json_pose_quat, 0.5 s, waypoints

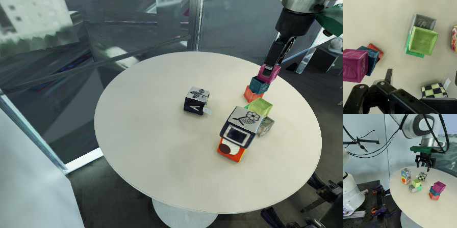R 547 -65 230, 3 -1 -100, -26 97 -2, 87. Camera 319 455 523, 58 -39 -71, -56 -83 0
{"arm": {"position": [0.547, -0.065, 0.230], "rotation": [0.015, -0.131, 0.991, -0.009], "gripper": 0.087}}

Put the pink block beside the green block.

{"arm": {"position": [0.609, -0.195, 0.192], "rotation": [0.001, -0.093, 0.996, 0.000]}}
